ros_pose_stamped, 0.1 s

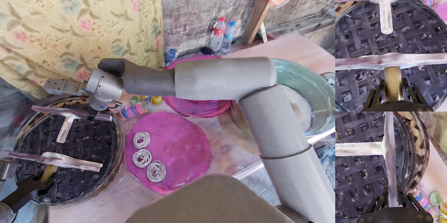R 522 155 194, 40 38 -84, 84 -51 17, 16. L 381 337 136, 65 -41 -64, -54 -84 0, 33. Camera 105 32 711, 51 -22 -83, -39 -92 0
right_pose: {position: {x: 0.5224, y: 0.1546, z: 0.1939}, orientation: {x: -0.824, y: -0.490, z: -0.279, w: 0.065}}
right_gripper: {position: 0.0162}
left_pose: {position: {x: 0.3812, y: 0.3372, z: 0.1362}, orientation: {x: 0.870, y: -0.254, z: 0.406, w: 0.116}}
left_gripper: {position: 0.0333}

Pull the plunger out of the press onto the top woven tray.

right_pose: {position: {x: 0.5149, y: 0.1582, z: 0.1794}, orientation: {x: -0.824, y: -0.491, z: -0.276, w: 0.065}}
right_gripper: {position: 0.0000}
left_pose: {position: {x: 0.3741, y: 0.3421, z: 0.1214}, orientation: {x: 0.872, y: -0.251, z: 0.403, w: 0.117}}
left_gripper: {position: 0.0000}
